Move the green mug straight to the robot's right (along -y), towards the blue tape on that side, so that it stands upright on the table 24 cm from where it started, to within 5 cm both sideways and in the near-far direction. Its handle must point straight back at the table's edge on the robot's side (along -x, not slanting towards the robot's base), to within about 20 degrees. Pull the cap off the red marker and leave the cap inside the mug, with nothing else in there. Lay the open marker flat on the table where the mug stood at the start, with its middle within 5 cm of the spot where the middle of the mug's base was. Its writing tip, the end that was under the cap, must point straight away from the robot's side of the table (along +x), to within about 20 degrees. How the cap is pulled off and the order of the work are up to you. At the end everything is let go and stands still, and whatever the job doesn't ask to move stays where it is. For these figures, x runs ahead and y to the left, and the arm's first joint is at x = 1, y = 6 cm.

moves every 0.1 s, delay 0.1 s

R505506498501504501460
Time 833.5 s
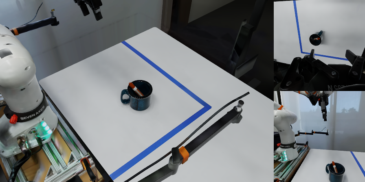C547 R467605432525596488441525576088e368535352

R509513497502507501460
R518524494503513502460
R525532493505518503460
R525531494505518503466
R526534495505520504476
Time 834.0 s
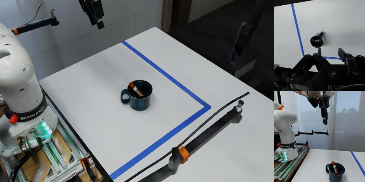C547 R471611429522597487449523583048e369533356

R527535496506521504487
R525532497506519503500
R526534496506520504500
R527535496507521504500
R524531497506519503500
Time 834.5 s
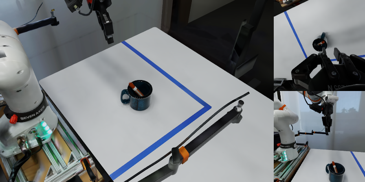C547 R480624426515598488471516595030e377526366

R525534496506520503500
R526537497506521503500
R523533497506519503500
R523536497506519504500
R524538497506520504500
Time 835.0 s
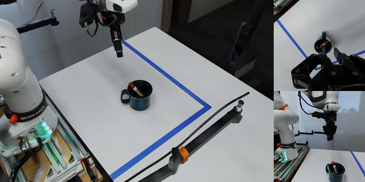C547 R488635423509599491491510599030e388521375

R524538497505520503500
R525541497505520503500
R525542498505519503500
R524540499505518504500
R521532501505515503500
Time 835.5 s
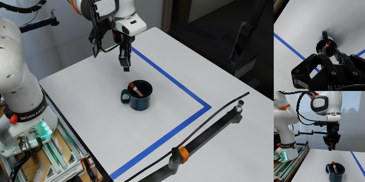C547 R494650420504600494513505599030e403517382

R520527502504513503500
R518523503504511502500
R517519503503510501500
R515516502503509501500
R513513502502508501500
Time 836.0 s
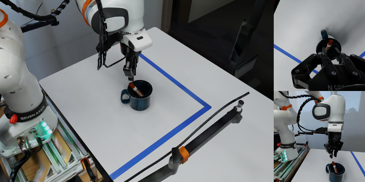C547 R498660419500600497526502597030e417517386

R512511502502507500500
R511507503502506500500
R511507502502505500500
R511506502502505500500
R511507501502506500500
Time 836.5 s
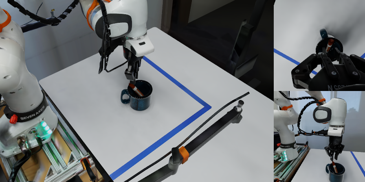C547 R500664419499600498530502595030e423518387

R510507501502506500500
R509505502502505499500
R509502502502504499500
R508500502501503499500
R507499502
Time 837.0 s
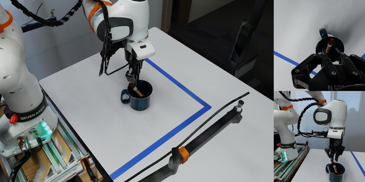C547 R501666419499600499533501594030e425518387

R507499502
R506500502
R504501501
R502501501
hold
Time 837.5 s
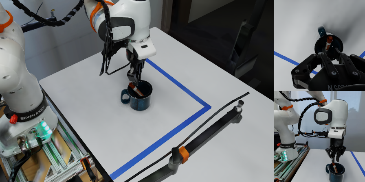C547 R503665419500600500535500594030e426519388

hold
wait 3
R499506502500498500500
R498512504500497500500
R498525505500496500500
R497535505500495501500
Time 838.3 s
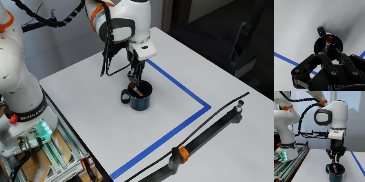C547 R503667420500600500535500594030e428519388

R496535503500496501500
R497531502499496501500
R499523501499496500500
R501516501499496500500
R502509500
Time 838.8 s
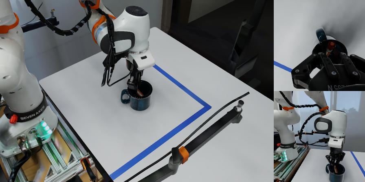C547 R502678421499600501533499594030e438522391

R502504499
R502501499499498499470
R502500498499498499470
R501500498498498499473
R501500498498498499483
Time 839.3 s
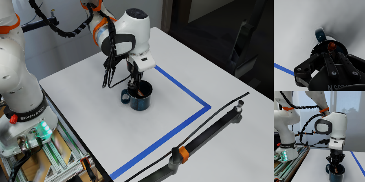C547 R502679421499600502533499594017e440523391

R500500498499498499483
R500500498499499500483
hold
hold
hold
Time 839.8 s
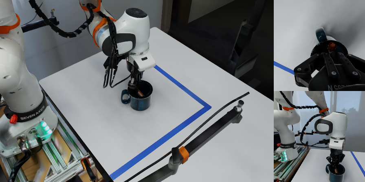C547 R502679421499600500531500595016e440523391

hold
R496495501
R492490502
R489479504500506500490
R486468505500511500490
R484454505500517500490
R483445505500522501490
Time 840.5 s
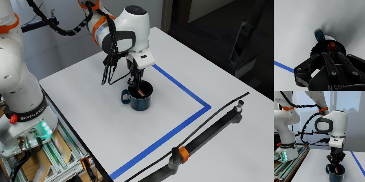C547 R503676422500600500537500593016e437522391

R481443505501524501490
R481445505501524501490
R480457504501518501490
R481469502501514501490
R482482502501508502490
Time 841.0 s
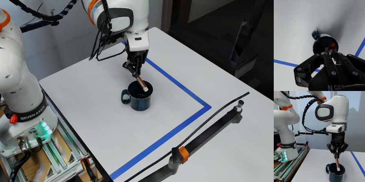C547 R502659423502600500560499580016e421518387

R483491502501505503490
R484496502500503503490
R485497503500502503490
R486497503
R486497503
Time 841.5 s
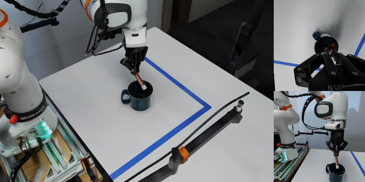C547 R500656423501600500565500576016e416517385

R489496502
R493496500
R497497499
R499499498
hold
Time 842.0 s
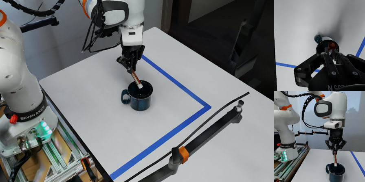C547 R498655424499600500565500576016e414517385

R501501499
R502501500
hold
hold
hold
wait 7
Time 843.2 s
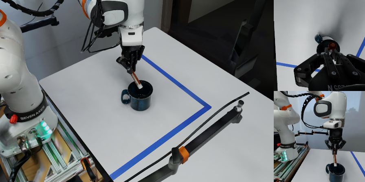C547 R497655424500600500565500576016e414517385

hold
hold
hold
hold
hold
hold
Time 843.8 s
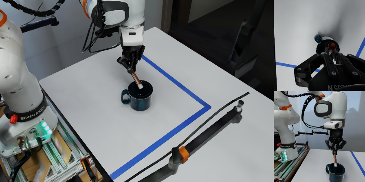C547 R498655424499600500565500576016e414517385

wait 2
R503500501501503500490
R506500503501507500490
R513501508500514500490
R518502511500521500490
R521503515499526500490
R523504516499528500490
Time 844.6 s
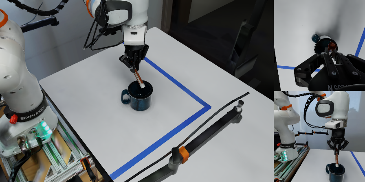C547 R502655426500600501576499565016e418517387

R524504516499528500490
R525504515499528500490
R526504514498529500490
R526504514498529500490
R525504514497528500490
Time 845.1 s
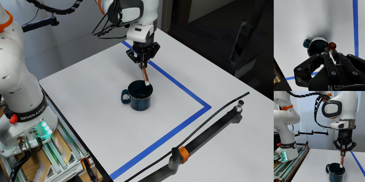C547 R510656431500600503593499538016e426519389

R525504514497528500490
R524504514497528501490
R524503513497528501490
R524503513497528501490
R523503513497529501490
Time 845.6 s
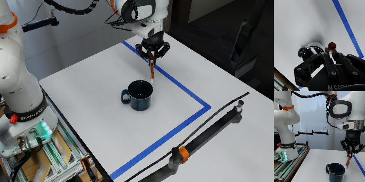C547 R519657437501600503600499504016e435521391

R522505512497529501490
R520506512497528501490
R518509511497528501490
R516510509497528501490
R516520508497528501490
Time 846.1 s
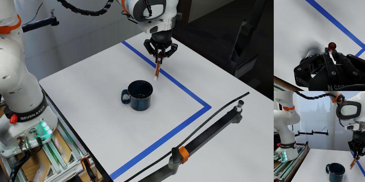C547 R528659442500600503594501466016e444525394

R516529508497528500490
R512540506497527500490
R510547505497526499490
R507540504497521498490
R506539504497516498490e517518527
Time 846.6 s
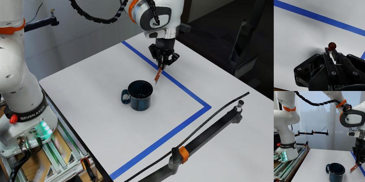C547 R530672443498600502578503438016e452531398

R506538504498514497490e514519530
R506539505499510497490
R505540506499507497490
R505540504499504497490
R505539503500504497490e513524529
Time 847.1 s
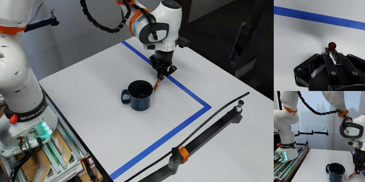C547 R531684443498600501573502431017e458537405

R502535502499503498490e508521529
R501531501
R501522502
R502516501
R503510500e496508518
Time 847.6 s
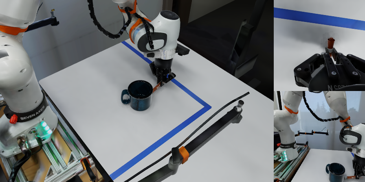C547 R531694444499600500571501429016e462543412

R503507500e494506519
R502505500500500498515
R502504501499499498515
R502504501499500498515
R503503501499500498507
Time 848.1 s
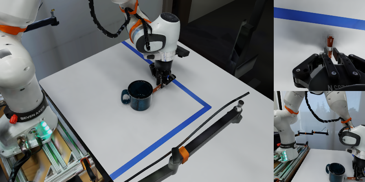C547 R531696444498600501570501429028e461544415

R503501502
R502499502
R501498501
R500498500
R500498499
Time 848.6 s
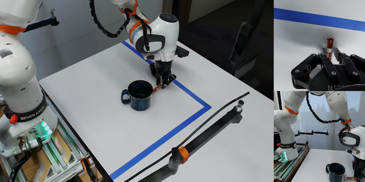C547 R532697444500600500571500429031e461545417

hold
hold
R499489500
R499479500
R497466499501496500500
R494455497500493501500e473472489
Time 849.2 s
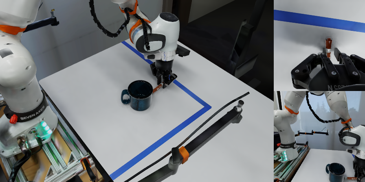C547 R533695444502600500571499429031e460544416

R488456493499485502500e473471486
R484460491499479503500
R480465490499475503500
R480468487499472503500
R480469484498471503500
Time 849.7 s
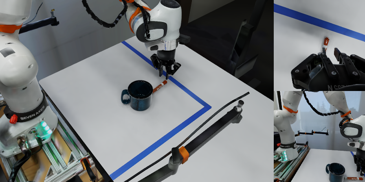C547 R534681445503600502585498448031e453536412

R480469482498471503500
R478471479498471503500
R477473478498470503500
R474477476498470503500
R473479476498470503500
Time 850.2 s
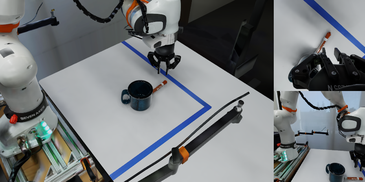C547 R531673441503600502598498478031e449531407

R471482474498470503500
R471484473498470503500
R470486472498472502500
R471488473498474502500
R474490476498478502500
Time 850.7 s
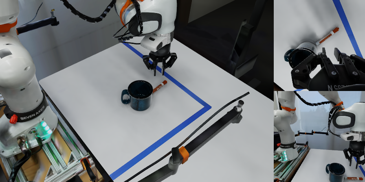C547 R525669434502600502599498513031e444526400

R477491479499482502500
R480493482499484501500
R482493483499486501500
R483494484498488501500
R485494486498489500500
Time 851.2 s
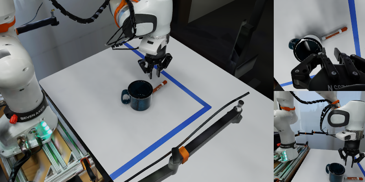C547 R521668429500600502594499533031e440524396

R486494486498490500500
R486495487499490500500
R488495488499492500500
R490496490499494500500
R492496492499496500500
